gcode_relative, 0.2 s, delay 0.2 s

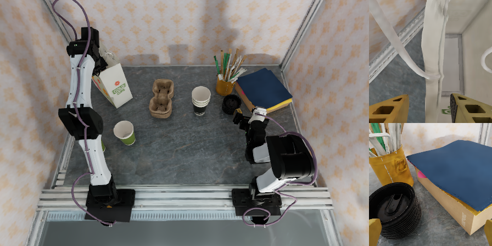R 363 -310 103, 96 -12 -24, -16 -98 -14, 93. L 492 389 247, 40 36 -85, 66 -75 0, 34. Camera -176 -15 970, 49 1 -87, 0 -100 -1

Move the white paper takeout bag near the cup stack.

T2 G91 G1 X0.0 Y0.1 Z-0.2 A0.0 B0.2 C0.0 S11.6
